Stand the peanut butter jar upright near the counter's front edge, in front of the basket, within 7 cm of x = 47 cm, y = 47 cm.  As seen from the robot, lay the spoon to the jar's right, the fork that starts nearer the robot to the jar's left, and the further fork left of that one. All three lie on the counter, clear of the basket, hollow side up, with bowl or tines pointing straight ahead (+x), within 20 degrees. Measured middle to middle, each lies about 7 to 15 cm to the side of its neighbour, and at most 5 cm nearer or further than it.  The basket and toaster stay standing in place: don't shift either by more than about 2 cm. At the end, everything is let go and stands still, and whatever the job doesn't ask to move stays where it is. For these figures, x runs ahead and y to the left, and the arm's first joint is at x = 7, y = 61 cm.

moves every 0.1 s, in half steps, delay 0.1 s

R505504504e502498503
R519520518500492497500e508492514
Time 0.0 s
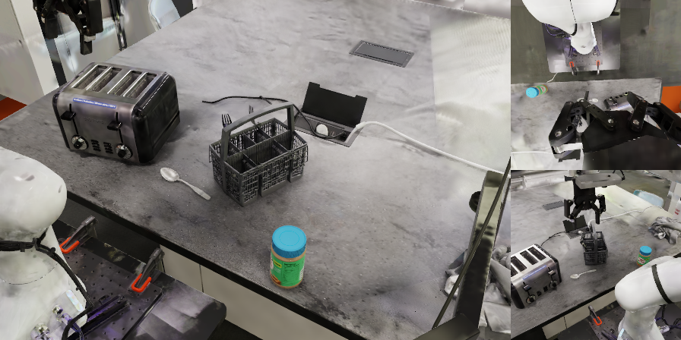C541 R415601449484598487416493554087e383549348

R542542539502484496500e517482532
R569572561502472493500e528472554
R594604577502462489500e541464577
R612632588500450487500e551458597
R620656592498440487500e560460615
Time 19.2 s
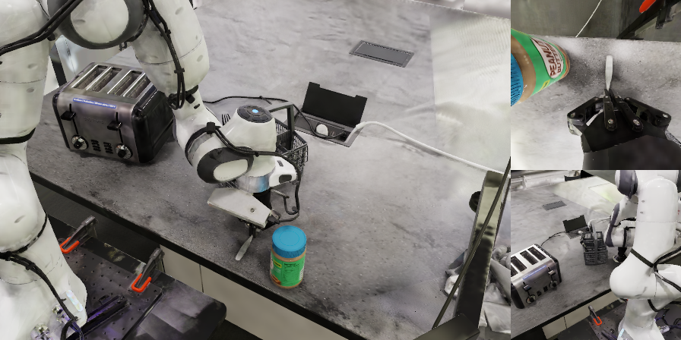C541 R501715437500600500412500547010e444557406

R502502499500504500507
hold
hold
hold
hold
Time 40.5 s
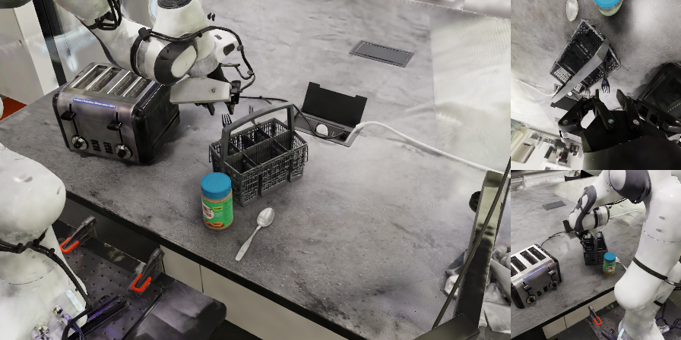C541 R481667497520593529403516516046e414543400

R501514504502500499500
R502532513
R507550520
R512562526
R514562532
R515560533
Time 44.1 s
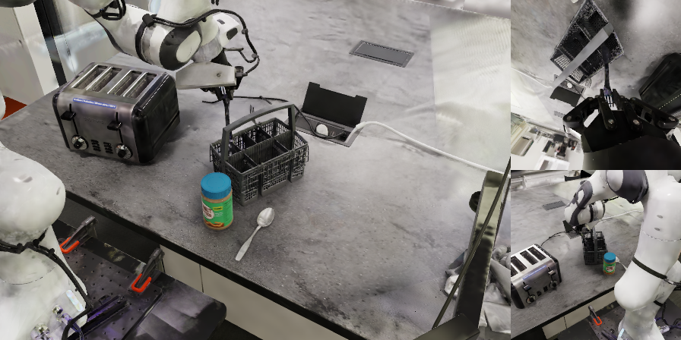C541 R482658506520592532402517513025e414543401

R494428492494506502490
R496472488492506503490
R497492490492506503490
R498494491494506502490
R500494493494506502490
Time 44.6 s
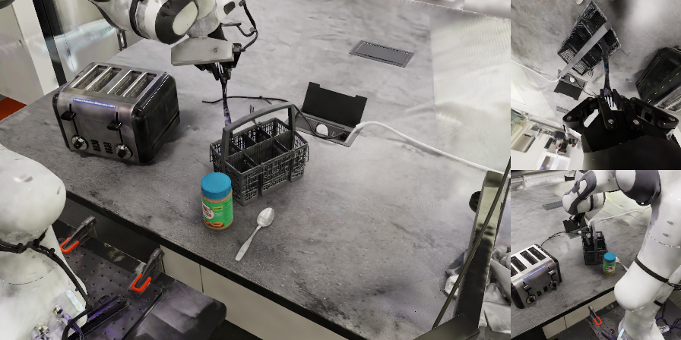C541 R481647506520592533402517513025e410541395

R501492494494506502490
R500492497
R502492499
R500496500
hold
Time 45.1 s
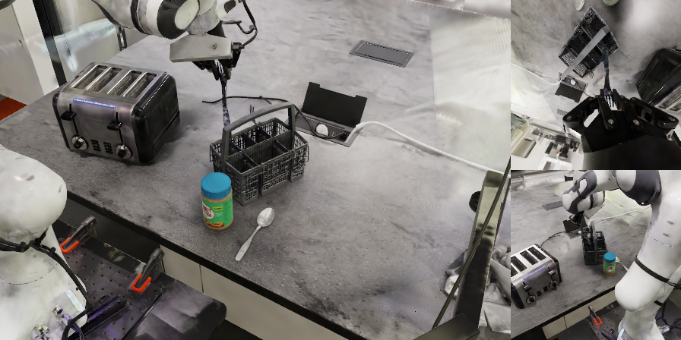C541 R482646505520593530403516515025e410541395

hold
hold
R483506488497504500490
R470512477493510500490
R448522462487518502490
R428528449484522505490
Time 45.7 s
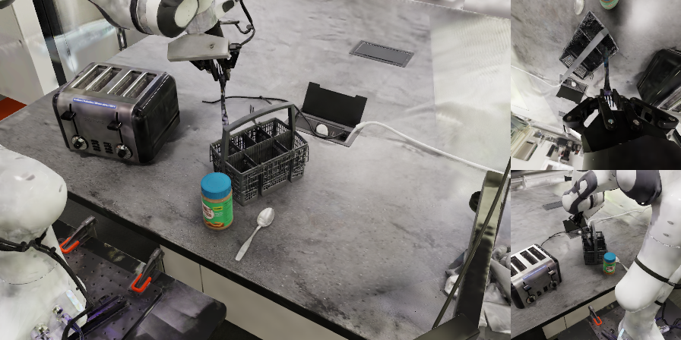C541 R480647504521594526403517518025e410541394

R420530445484522505490
R418532442484524505490
R417534437484526505490
R424534440485524507490
R428542439485522507490
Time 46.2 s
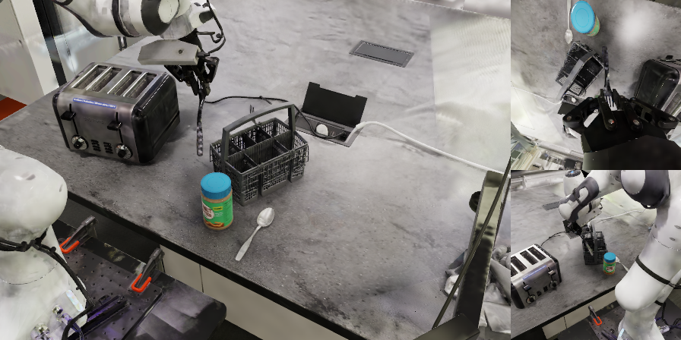C541 R468653495521597511407517532025e407540391

R434548437485522504490
R444548442487518502490
R451558442490516503490
R458566441490514503490
R465568441491514504490
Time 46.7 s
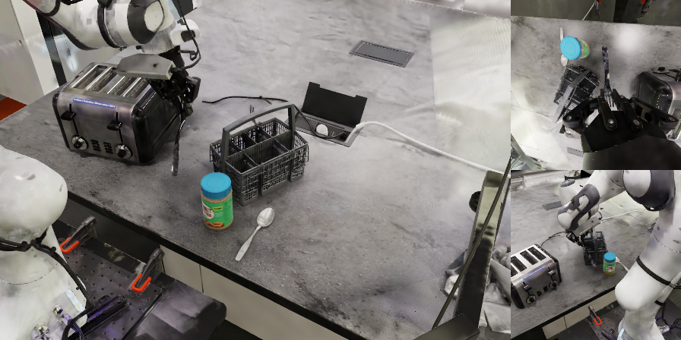C541 R458661485519598499411518542025e405540390

R472574443492512503490
R477580447494510502490
R482586451496510501490
R487584460498508501490
R491578464500506503490
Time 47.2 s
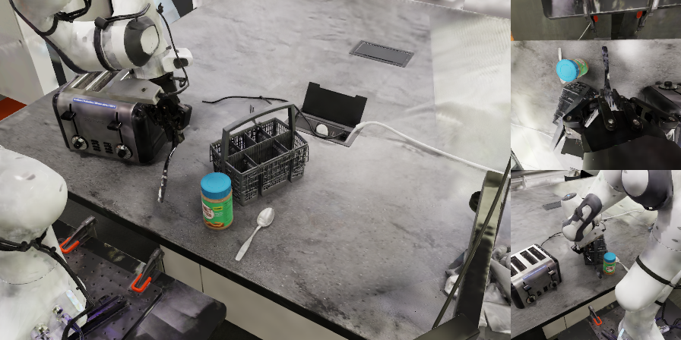C541 R453674474517598489415520548025e406540392

R497584482
R502594499
R503588508
R514590522
R527590535
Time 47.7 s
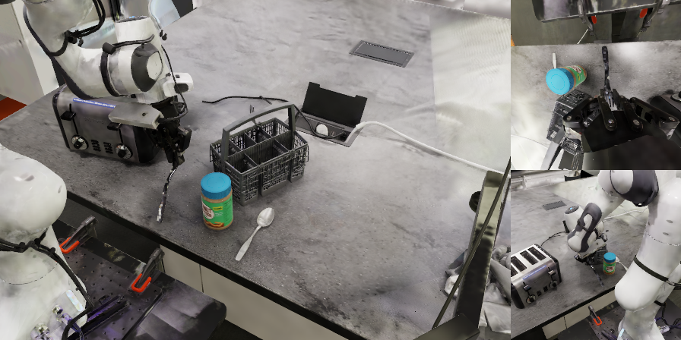C541 R453687470517598487416521549025e410542400

R533576540
R540582545
R541592544
R529578535
R526582531
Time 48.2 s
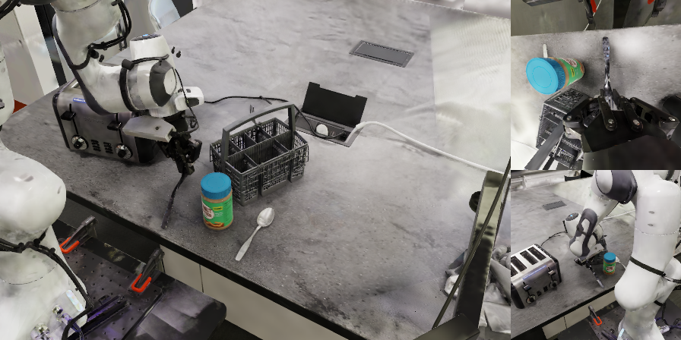C541 R458699475517598487416521549025e417547412

R522582526
R520576523505500504490
R516572518505500504490
R511560517507500502490
R507550515507500502490
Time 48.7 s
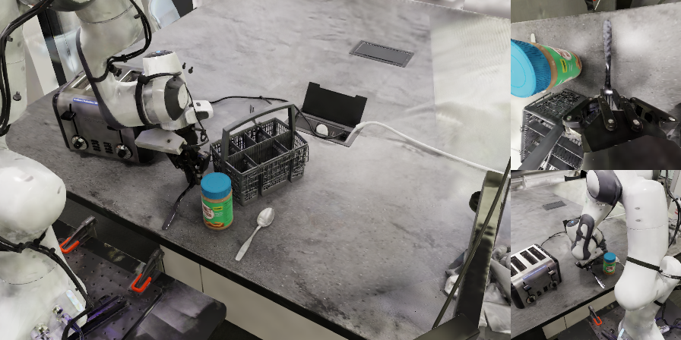C541 R462709477517598487416521549025e423553422

R502536513507500502514
R498524514507500502510
R497518512507500502511
R496514511507500502500
R494514509
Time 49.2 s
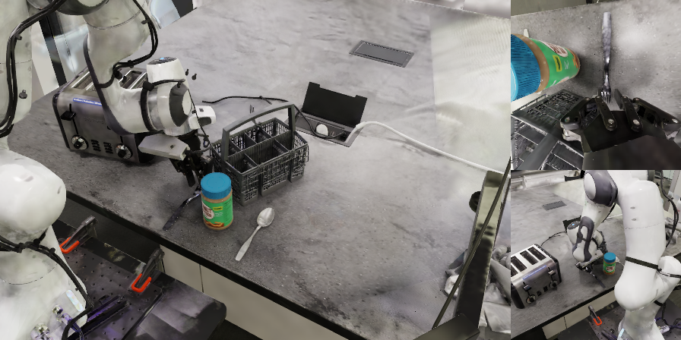C541 R463713477517598487416521550035e425556425

R494514509
R495514506
R497510502
R500506500
hold
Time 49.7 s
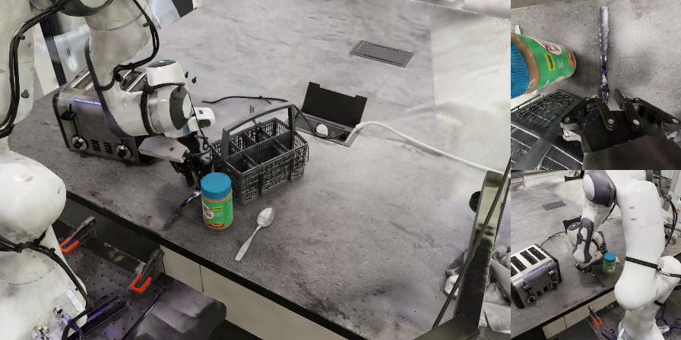C541 R463715479516598489415519550036e425557426

hold
R500466500
R498434501
R487390510497484502500
R477352513492470506500
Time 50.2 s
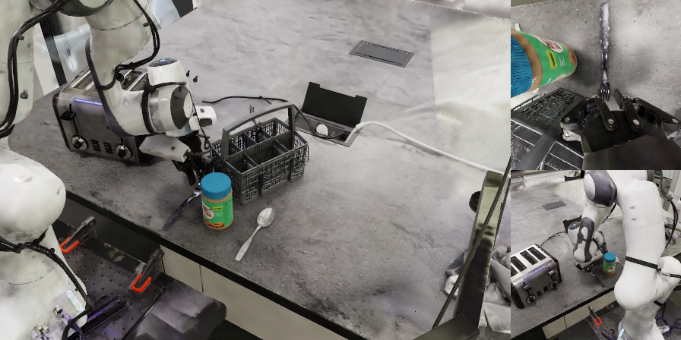C541 R464712480516598491416519550036e424556424

R464328512489458508507
R457318513487452510507
R453320511487448510508
R452326509487446512500
R460378500482414516500
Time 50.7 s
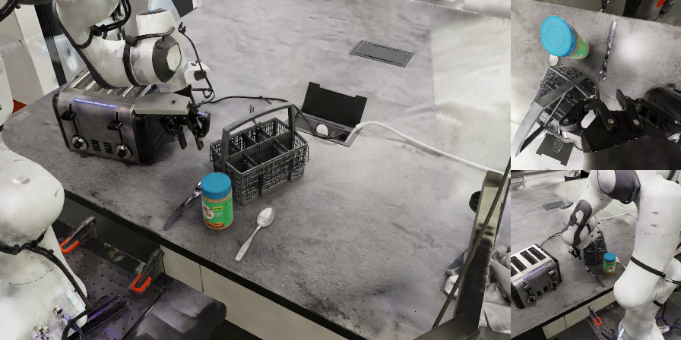C541 R461684486517598491405519527045e415546409

R468428494479388519500
R473470488481404517500
R476494488476392518500
R474498489475382519500
R476498491481404517500
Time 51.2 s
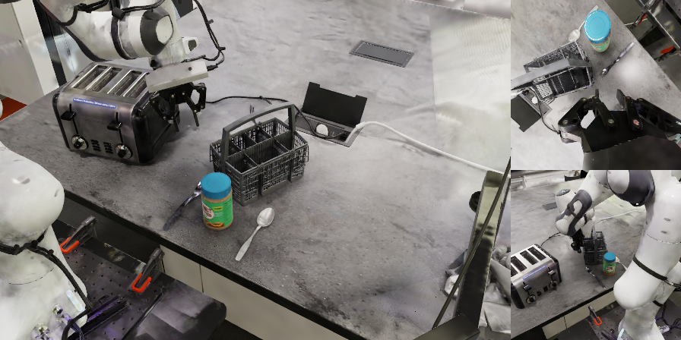C541 R459672487517598491407513466046e410542401

R477498493479392519500
R475498494477380520500
R477498493481402517500
R477498493479390519500
R477498493477380520500
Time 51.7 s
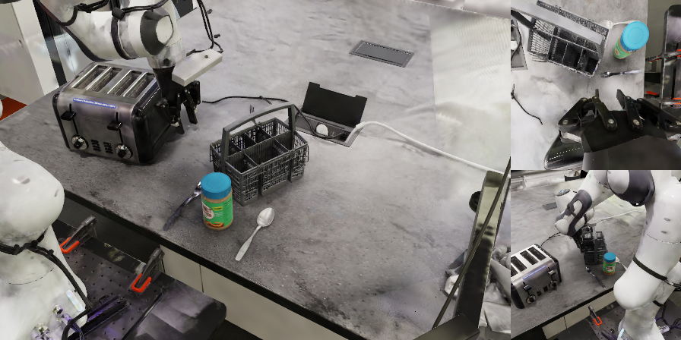C541 R459672487517598491448501414046e410542401

R477496493481402517500
R478496494485438514500
R478496494490468510500
R478496494492484509500
R478496494494490509500
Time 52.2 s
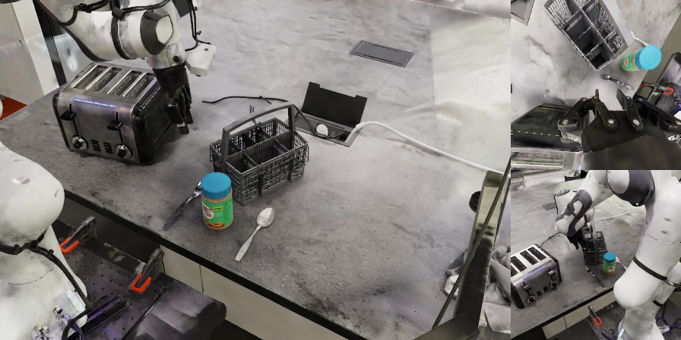C541 R459672486517598491491492401046e410542401

R478496497496492508500
R478496497496494508500
R479496499496496505500
R484494499
R491494502
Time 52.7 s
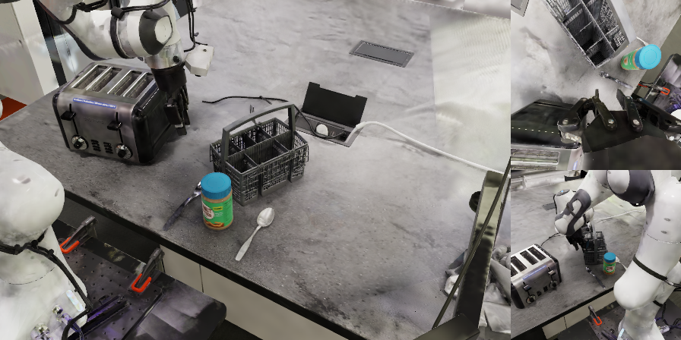C541 R457672486515598489495490401046e410542401

R497494500
R500496500
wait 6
R503500500498500501500e502500503
R513496510497494502500e507504512
R526492528494486502500e518510527
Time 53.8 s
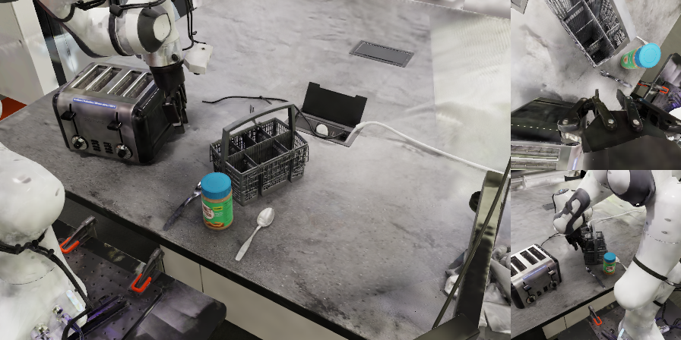C541 R457672486514598489496489401046e410542401

R544488547491478504500e530516545
R561490564486472505500e546528568
R578496579483466508500e563538586
R591502589481462512500e578552599
R600508595480458513500e588564606
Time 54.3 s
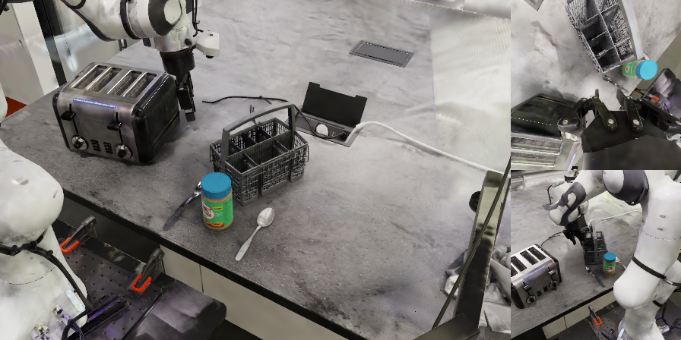C541 R463666493514598485512483402046e414545406

R608512596479456516500e598576606
R615516591479456519500e604586604
R619518583483456521500e608594596
R620520572484458522500e608600586
R618524559487462522500e604602574
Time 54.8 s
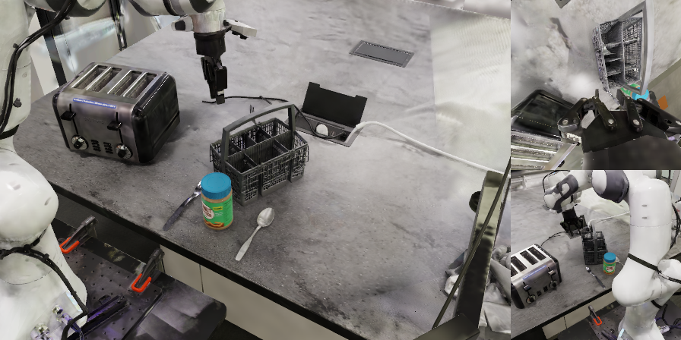C541 R479663506508597477540476412046e427554420

R612526548490466523500e598604563
R603528537493472520500e590600552
R591528527495478519500e578592543
R577528519497482515500e564580534
R558526514497488510500e548564526
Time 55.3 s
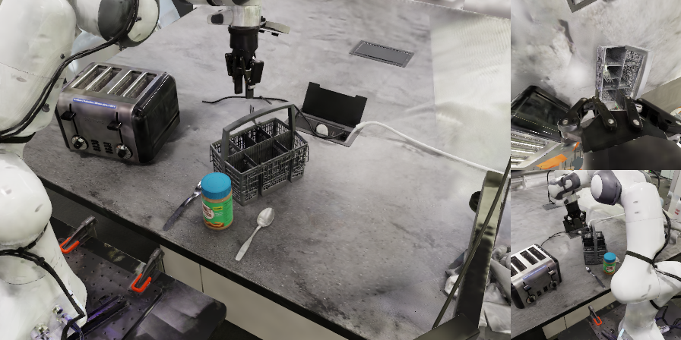C541 R495664511499596473559479422046e440567428

R540524513499492506500e535548519
R527522509
R520520507
R520520503
R520522500
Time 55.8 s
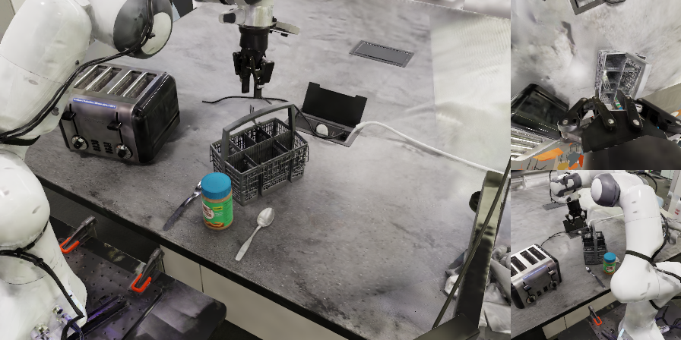C541 R499664513496596473563482425046e444572430

R517522499
R513516500
R507508502
hold
R498496501
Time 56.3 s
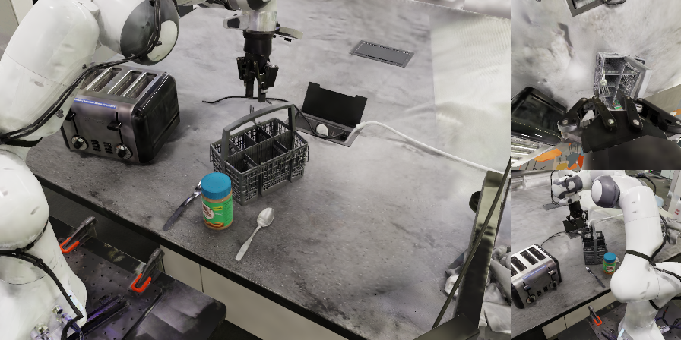C541 R502667513496596472564481425046e446574431

R497496500
R498496497
R498498497
R498498497
R498498497
R498498497
R498498497
R498498497
R495516494
R492532493
R490550490
R493560490
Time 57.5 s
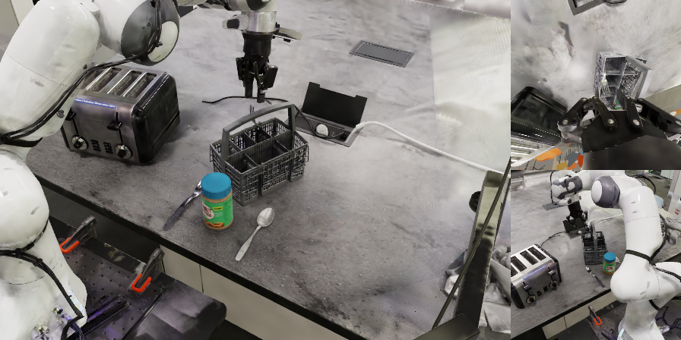C541 R501669513496596472564481426046e446575431

R498564491
R503564490503504498500e523510487
R506558491505506496500e525510483
R506552495505506496500
R504542499506506498500
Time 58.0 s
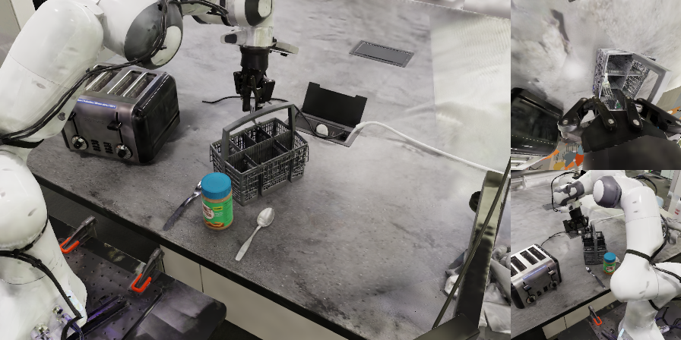C541 R500677509496595470565479427046e448575430

R503536500506506498500
R501528504506506498500
R502524506506506498500
R503520508508506497500e516504488
R502518509508506497500e516504488
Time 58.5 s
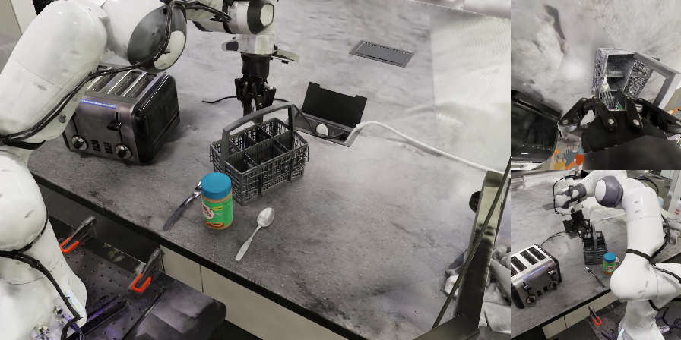C541 R500680508496595469565479427046e449576429

R503516510506506498500
R503512510506506498500
R501512512506504498460
R500512510506504498460
R502510509503504498460
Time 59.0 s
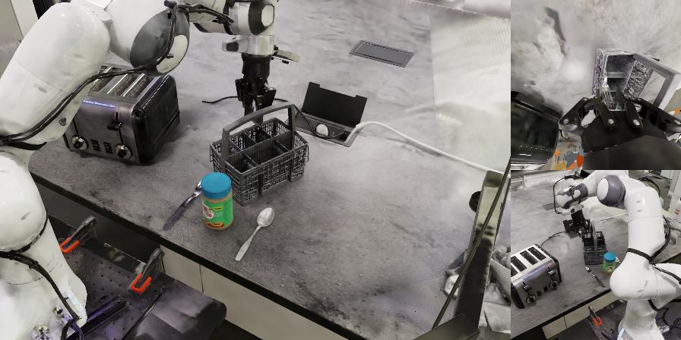C541 R500681508496595470564480426037e450576428

R502510506503504498468
R502510506503504498476
R502510506503502498477
R501510504503502498477
R502510503
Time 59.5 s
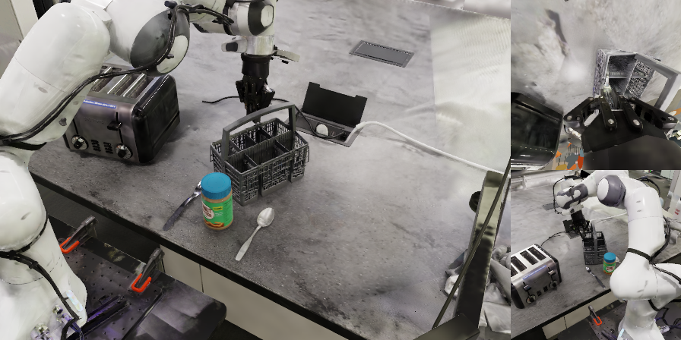C541 R500681509497596471563480425023e451576428

R501508502
R503508500
R502508499
R499490498
R498474497
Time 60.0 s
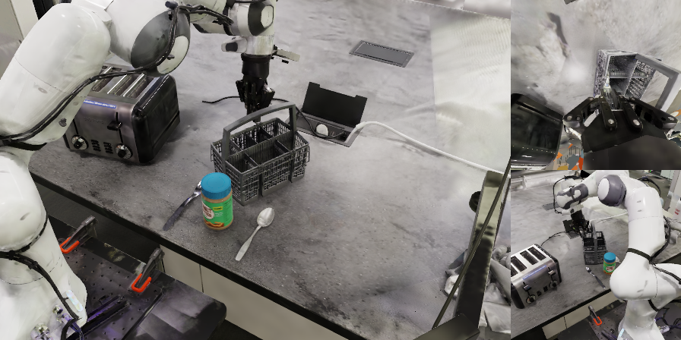C541 R500681509497596472563480425023e451576427

R495440496e497478482
R491404494e489466476
R486364491
R480336480
R476322478494500502490
R470318480494500505490
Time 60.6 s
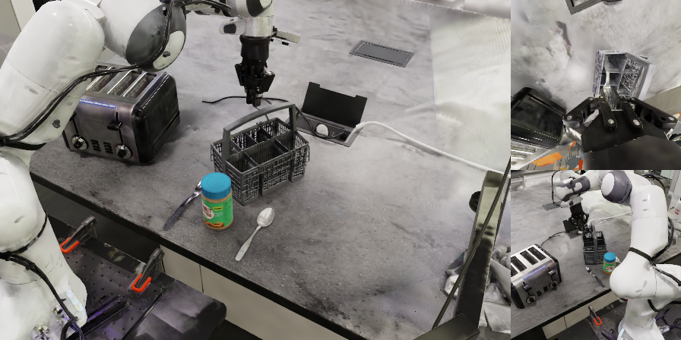C541 R500666510499597474563481424023e449571424

R472366483495500506490
R476416488496500508490
R479458489496498511490
R482480489496498511490
R481482492497498512490
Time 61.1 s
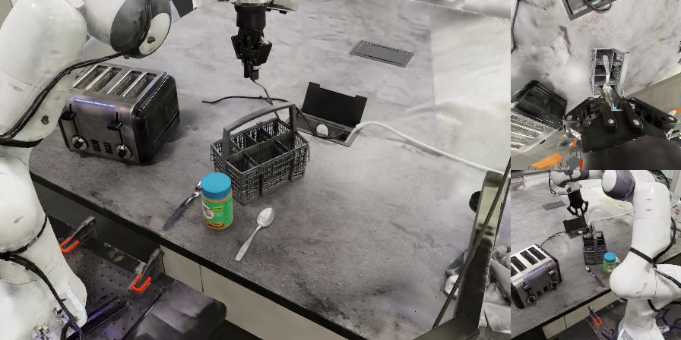C541 R499649509501596474561479424023e445565421

R481482492497498512490
R488480494497498510490
R495482496499498506490
R497490500
hold
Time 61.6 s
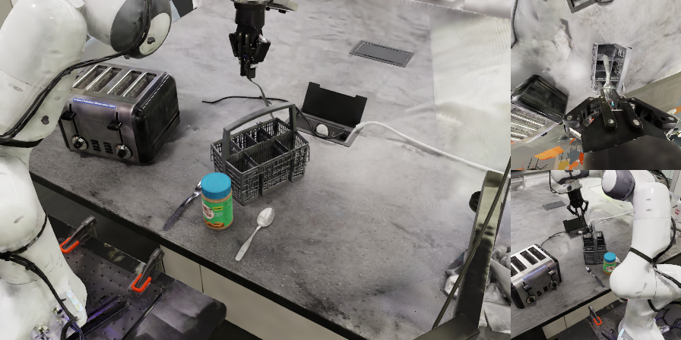C541 R497647508496596473563481424023e445565421

hold
hold
hold
hold
hold
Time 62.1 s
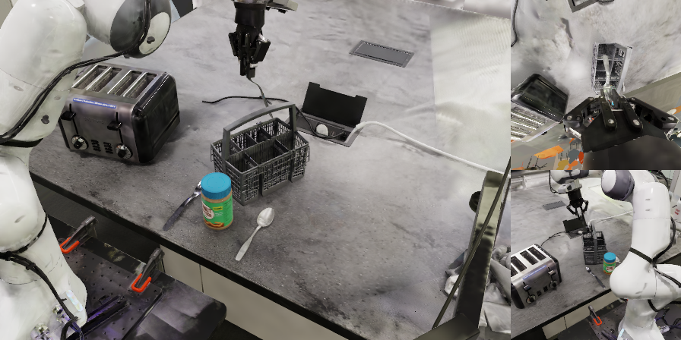C541 R497647508496596473563481425023e445565422

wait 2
R482500496499506498490
R462502493498512497490
R434504490498520494490
R412508484497526492490
R401510479497528490490
R397512480499530488490
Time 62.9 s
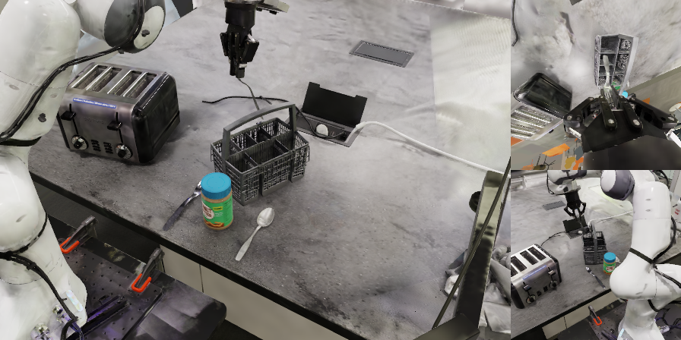C541 R488647508493596471557480420023e442563421

R397516480500532487490
R400518478500532487490
R400518478500532487490
R399518476500532487490
R400518478502532486490
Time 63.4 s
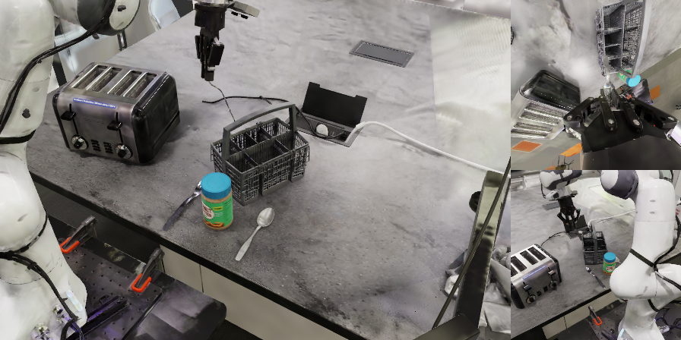C541 R470648506492595470541476412023e434556417

R400518478502532486490
R400518478502534486490
R403518478502532486490
R432514484500562477490
R462512486496590468490
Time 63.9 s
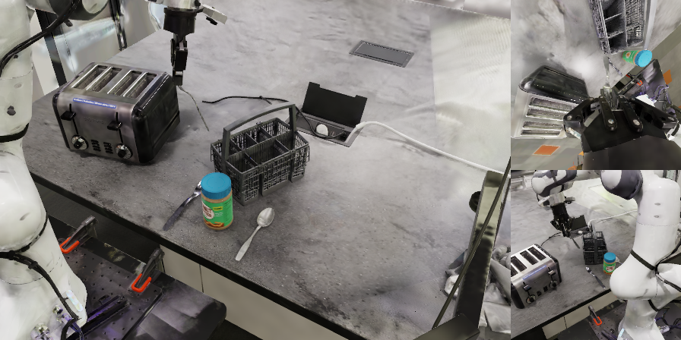C541 R452650503490595470522473406023e426551414

R486510491494612462490
R498510494494622459490
R500510497493626458490
R499510498493628458490
R494510499493628458490
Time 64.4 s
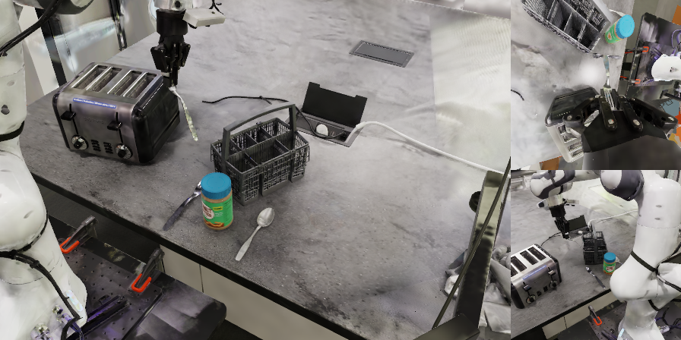C541 R449650502490595471452469418023e423549413

R494508499492628456490
R494508499492628456490
R496508498492628456490
R492534483493602468490
R489562468494576479490
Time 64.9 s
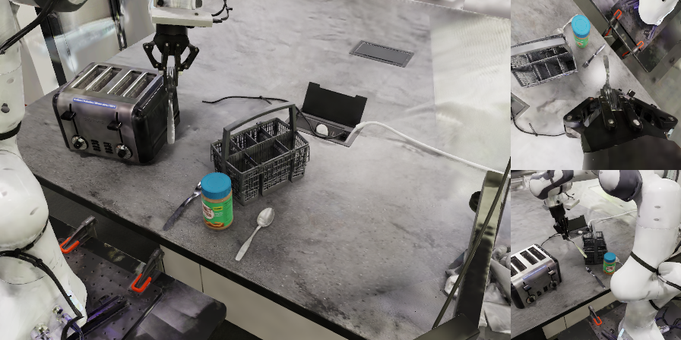C541 R448650502490595471403484481023e421549413

R488574461496552488490
R485584454495544494490
R484588452496542495490
R483580455496536495490
R485584454496536495490
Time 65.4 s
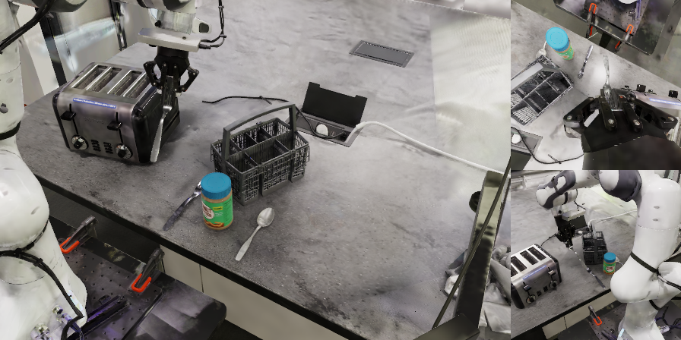C541 R447662496484594470402488514023e422549413

R484586452498538497490
R484582457498536497490
R485586454496536498490
R485590454496538498490
R486584458496536498490
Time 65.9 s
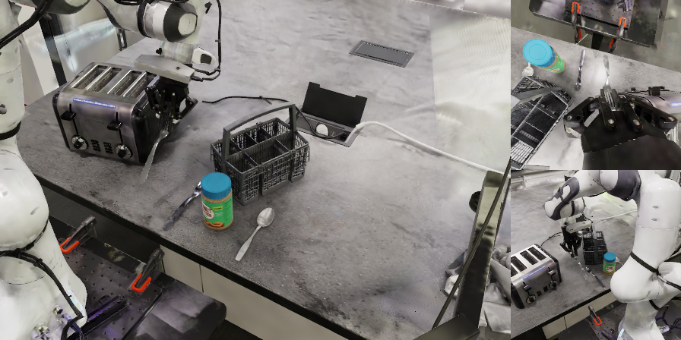C541 R444676488477593471407488534023e423549412

R485576464496532498490
R486566468498528497490
R488576481499520496490
R491590492500512497490
R494590499500508497490
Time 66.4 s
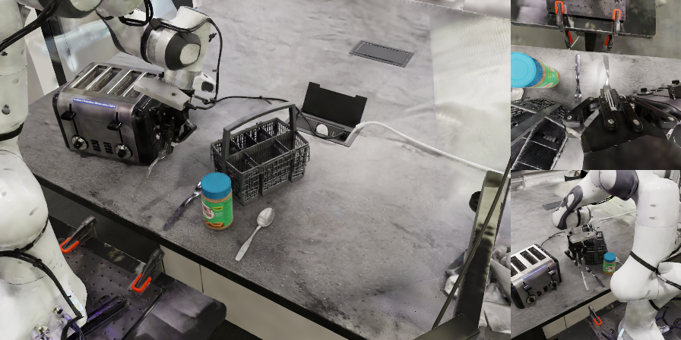C541 R443688482472592473414488549023e427551414

R500596513500506497490
R506598528
R507594532498500494490
R506592538498500494490
R503582533498500494490
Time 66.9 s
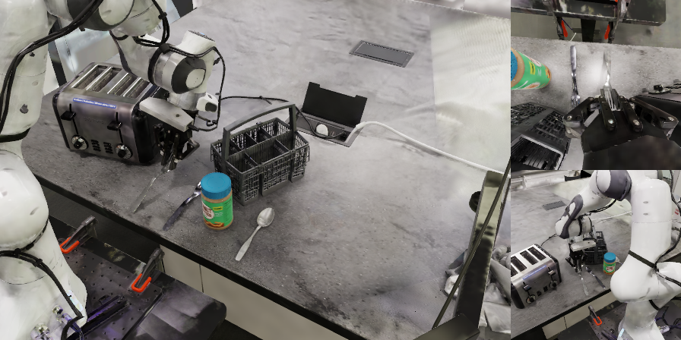C541 R444702484470592475415487551023e434557420

R502574529
R500558523498500494490
R499546518500500493490
R498534514500500493514
R498524511501500494513
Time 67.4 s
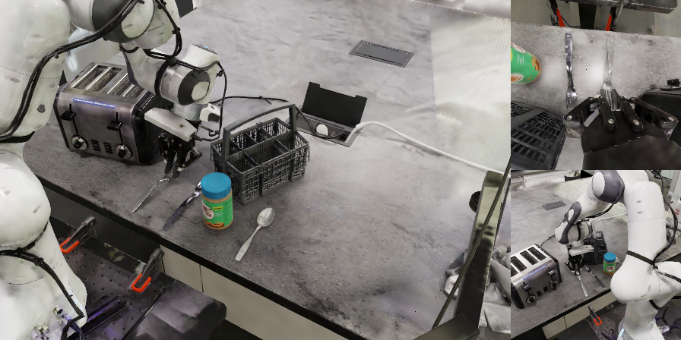C541 R444711487470592474415487552023e438564426

R498520511501500494513
R499516508500500493506
R498516507500498493500
R496516505500498493500
R494514505
